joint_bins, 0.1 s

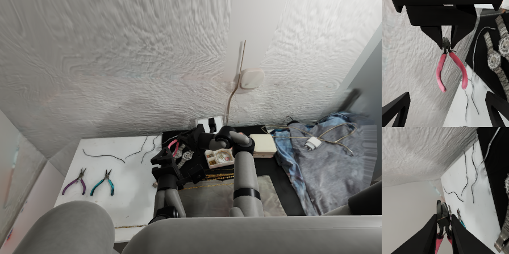R joints 17 -24 2 -98 59 69 15, 526 92 148, 46 82 -35, -19 -29 -94, 15. L joints 41 35 -24 -138 -73 31 3, 422 125 159, 98 1 -21, -20 -28 -94, 85. Torso joints 703. Base. Camera 64 59 680, 70 0 -72, -1 -100 0

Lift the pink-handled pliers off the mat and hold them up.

128 128 128 128 128 128 128 0 127 123 129 128 136 128 125 241 128 128 128 128
